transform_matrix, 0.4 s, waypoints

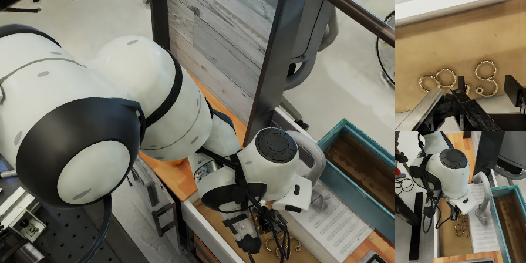R 597 -98 77, -2 -6 -100, 14 99 -6, 54. Camera 306 -251 1033, 30 38 -87, 79 -61 0
matrix: -0.990 0.139 -0.019 0.597 0.140 0.988 -0.059 -0.098 0.011 -0.061 -0.998 0.077; gripper: 0.054

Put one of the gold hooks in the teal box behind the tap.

matrix: -0.989 0.148 -0.013 0.600 0.149 0.988 -0.049 -0.091 0.005 -0.051 -0.999 0.022
